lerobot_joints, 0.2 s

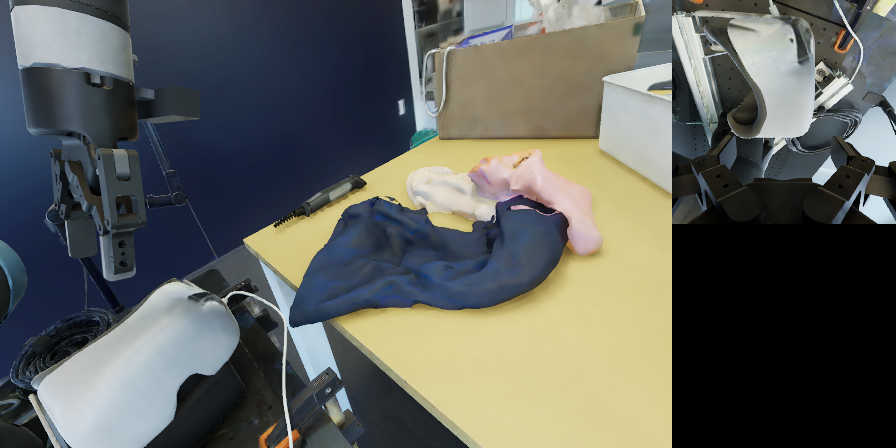R joints -202 -114 130 -87 -106 -39, 230 -22 238, -40 -15 -91, 35 -94 0, 85. Camera 303 -361 362, 39 78 -49, 81 -54 -23
{"j1.pos": -201.8, "j2.pos": -113.8, "j3.pos": 130.0, "j4.pos": -87.1, "j5.pos": -106.3, "j6.pos": -39.4, "grip.pos": 100}

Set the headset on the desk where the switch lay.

{"done": true}
